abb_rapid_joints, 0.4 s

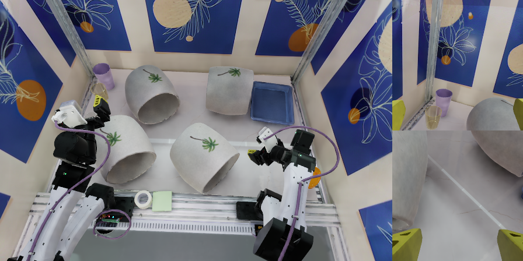R joints -23 46 35 -49 -45 -60, 218 -272 166, 61 51 -61, 71 -69 13, 64. L joints -11 24 31 3 -26 -4, 246 330 373, 95 25 16, 23 -96 17, 93. Camera -180 -42 930, 51 1 -86, 3 -100 1
T_ROB_R: MoveAbsJ [-23.5,46.2,35.2,-48.9,-45.0,-59.9], vmax, fine, tool0;
T_ROB_R: g_MoveTo 63.8;
T_ROB_L: MoveAbsJ [-11.4,24.1,31.4,3.0,-26.3,-4.3], vmax, fine, tool0;
T_ROB_L: g_MoveTo 93.0;

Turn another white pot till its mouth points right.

T_ROB_R: MoveAbsJ [-17.7,29.6,26.9,-53.5,-39.8,-44.1], vmax, fine, tool0;
T_ROB_R: g_MoveTo 64.3;
